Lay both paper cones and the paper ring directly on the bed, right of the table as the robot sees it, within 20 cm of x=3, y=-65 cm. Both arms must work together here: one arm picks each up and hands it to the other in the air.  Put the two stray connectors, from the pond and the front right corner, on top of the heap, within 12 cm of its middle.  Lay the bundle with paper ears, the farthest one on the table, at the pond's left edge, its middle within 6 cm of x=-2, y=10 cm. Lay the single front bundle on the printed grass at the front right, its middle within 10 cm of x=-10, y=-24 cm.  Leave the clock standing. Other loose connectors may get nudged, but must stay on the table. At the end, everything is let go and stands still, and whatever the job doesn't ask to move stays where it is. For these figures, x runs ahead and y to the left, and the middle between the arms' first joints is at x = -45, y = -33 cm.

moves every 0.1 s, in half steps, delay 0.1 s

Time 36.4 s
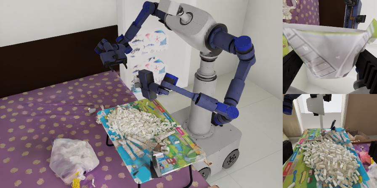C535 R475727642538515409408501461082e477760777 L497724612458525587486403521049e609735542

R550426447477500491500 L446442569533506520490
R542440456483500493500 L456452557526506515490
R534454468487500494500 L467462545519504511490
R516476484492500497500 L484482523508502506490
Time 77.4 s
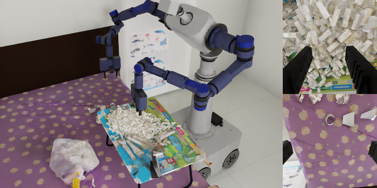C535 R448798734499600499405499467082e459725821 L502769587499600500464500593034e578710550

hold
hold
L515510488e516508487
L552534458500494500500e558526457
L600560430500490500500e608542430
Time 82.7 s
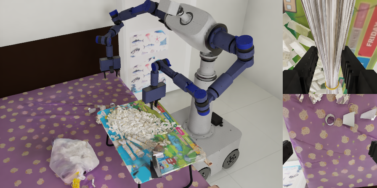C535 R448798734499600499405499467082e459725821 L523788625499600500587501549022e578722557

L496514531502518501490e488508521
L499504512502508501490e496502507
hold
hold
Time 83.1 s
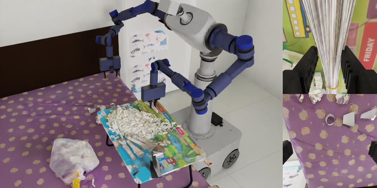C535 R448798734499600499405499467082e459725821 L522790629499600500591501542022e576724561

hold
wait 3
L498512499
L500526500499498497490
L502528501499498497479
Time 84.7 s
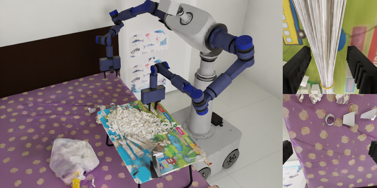C535 R448798734499600499405499467082e459725821 L523794629500600500591500542037e577725561

L485446468496486509500
L476436440492474519500
L472440428494482513500
L470446424498492506500
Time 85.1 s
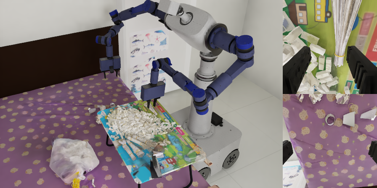C535 R448798734499600499405499467082e459725821 L518782620492600496585509552037e578720556

L466444422
L468444423
L472450430
L477458441
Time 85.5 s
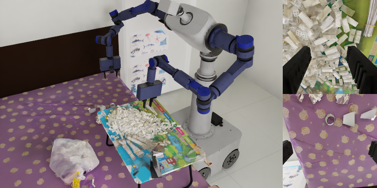C535 R448798734499600499405499467082e459725821 L512771604490599496584510553037e581713549

L486476467
L497494491
hold
hold
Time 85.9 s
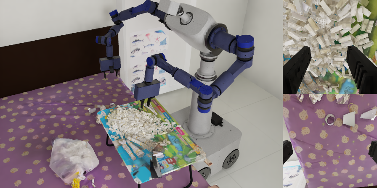C535 R448798734499600499405499467082e459725821 L510767599490599496583511554037e582710547

L493502496e499500502
L479510478e496498502
L458518455501500498500e496498502
L442526432502500497500e495498504
L435534410e494498505
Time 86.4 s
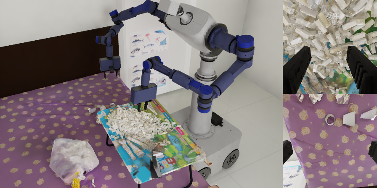C535 R448798734499600499405499467082e459725821 L502771589492600496584509553037e581710547

L436536391503498499500e495498504
L440538375e495498504
L450538364e494498505
L461534365499500502500e494498505
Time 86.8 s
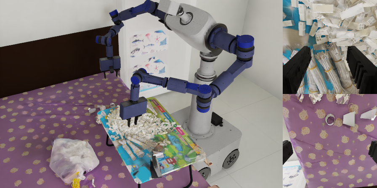C535 R448798734499600499405499467082e459725821 L489779563492600498584508553037e580710548

L476530372498498503500e495500504
L488524390e498500503
L495518415496498502500e496498502
L498510450e499500502
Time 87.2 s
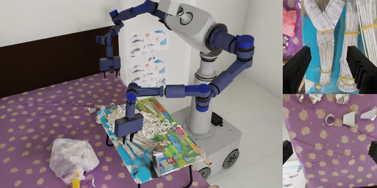C535 R448798734499600499405499467082e459725821 L486785539490599495584511554037e579709549

L501502481e499500502
hold
hold
hold
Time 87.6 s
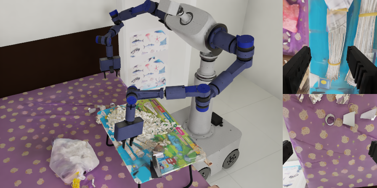C535 R448798734499600499405499467082e459725821 L486785536490599495584511554037e579710549

hold
L503512499500504500494
L508522498500510500494
L510522500499510497500
L506522499
L502526501
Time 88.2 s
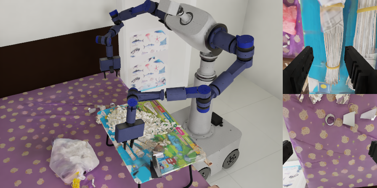C535 R448798734499600499405499467082e459725821 L487789536490599495587511549032e580711549

L500530500
L500524500
L501516503
L499512502
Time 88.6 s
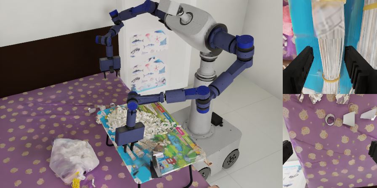C535 R448798734499600499405499467082e459725821 L487794536490599495587511549031e580713550

L500508500500500500468
L502502501502500501468
L500500500502500501481
L500500500500500500484
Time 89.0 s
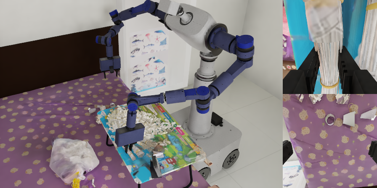C535 R448798734499600499405499467082e459725821 L487795536490599495587511549016e580713550

L500500500500500500484
L499500502500500500484
L500484500
L500466500
L516444501505494489490
L532430502510488478490
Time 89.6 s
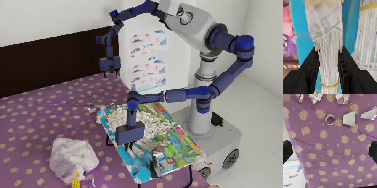C535 R448798734499600499405499467082e459725821 L489789536494600497586506550016e581711548

L545430504506492487490
L557434505
L564438498
L562440501
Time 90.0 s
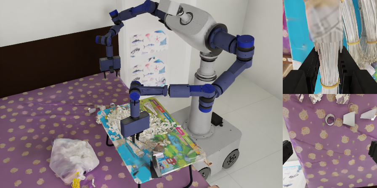C535 R448798734499600499405499467082e459725821 L500775538500600500585500553016e586706542

L555446501
L549452499
L527474499
L506494499
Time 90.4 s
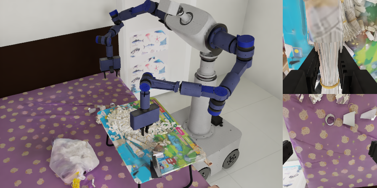C535 R448798734499600499405499467082e459725821 L510765538500600500585500553016e595704535

hold
hold
L509508497e511506495
L539530493e540520484
L574554490e578536471
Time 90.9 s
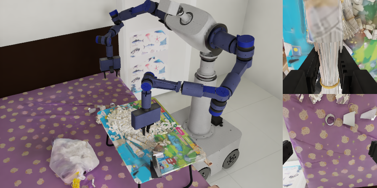C535 R448798734499600499405499467082e459725821 L513767538499600500585501553016e601706532

L607572493e610546466
L632578498500498500490e633546467
L648574506e648538475
L649560516e645526482
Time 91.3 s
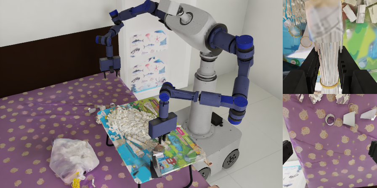C535 R448798734499600499405499467082e459725821 L539783538499600500584501554016e624714527

L634544523e629512491
L607530524e600504498
L568516514e562500501
L525506505e523500501
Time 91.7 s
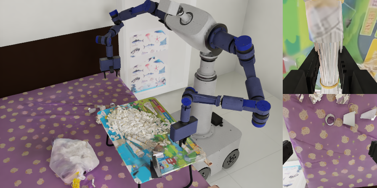C535 R448798734499600499405499467082e459725821 L562790543500600500584500554016e645717525

L504500501
hold
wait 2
L500512500
L500524500
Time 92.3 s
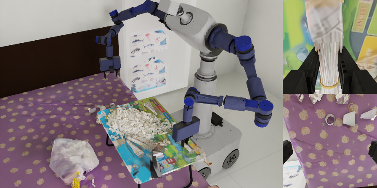C535 R448798734499600499405499467082e459725821 L562790543499600500584501554016e647717525

L499528502
L500520500500502500490
L500508500500502500516
L500502500500500500516
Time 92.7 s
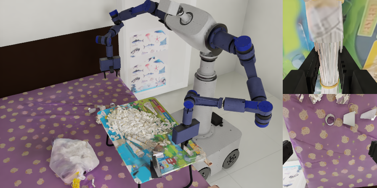C535 R448798734499600499405499467082e459725821 L562794543499600500584501554021e647718526

L500500500500500500510
hold
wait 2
L500480500
L500460500
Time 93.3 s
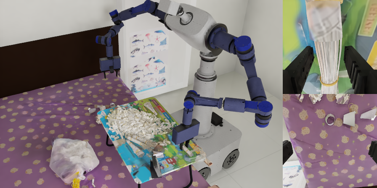C535 R448798734499600499405499467082e459725821 L562794543500600500584500554031e648717526

L519434501499500502540
L539416503500500500540
L554414503500500500537
L562418501500500500520
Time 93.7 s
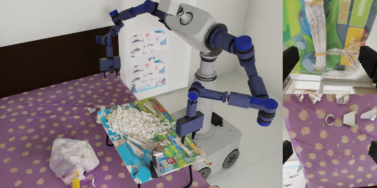C535 R448798734499600499405499467082e459725821 L569777544499600500585501553077e654712524

L559430499
L552438499
L529466500
L507492500
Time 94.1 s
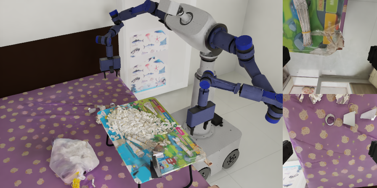C535 R448798734499600499405499467082e459725821 L579765544499600500585501553081e662707524

hold
hold
hold
hold
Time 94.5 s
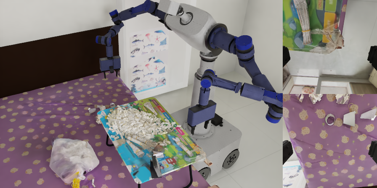C535 R448798734499600499405499467082e459725821 L579765544499600500585501553081e663706524

hold
hold
hold
hold
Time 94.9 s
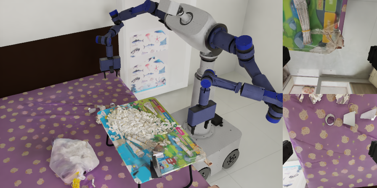C535 R448798734499600499405499467082e459725821 L579765544499600500585501553081e663706524

hold
hold
hold
hold
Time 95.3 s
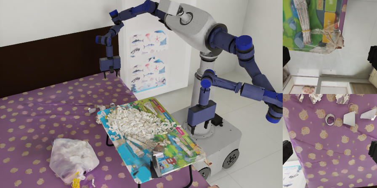C535 R448798734499600499405499467082e459725821 L579765544499600500585501553081e663706524

done
